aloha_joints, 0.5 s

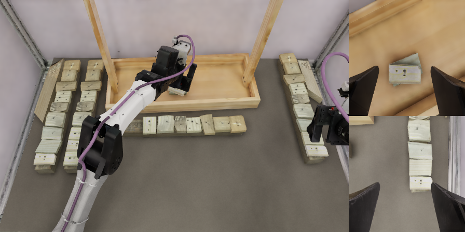R joints -26 73 60 -28 -20 -17, 342 -415 197, 76 0 -64, 0 -100 0, 80. L joints -27 150 137 -22 -1 -1, 611 2 86, 72 -35 -59, -43 -90 1, 84. Camera -20 6 875, 51 1 -86, 1 -100 -1
[-0.463, 2.623, 2.388, -0.382, -0.018, -0.014, 0.96, -0.449, 1.282, 1.042, -0.486, -0.341, -0.299, 0.91]

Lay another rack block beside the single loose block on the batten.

[-0.464, 2.682, 2.362, -0.342, -0.032, -0.018, 0.96, -0.449, 1.282, 1.042, -0.486, -0.341, -0.299, 0.91]
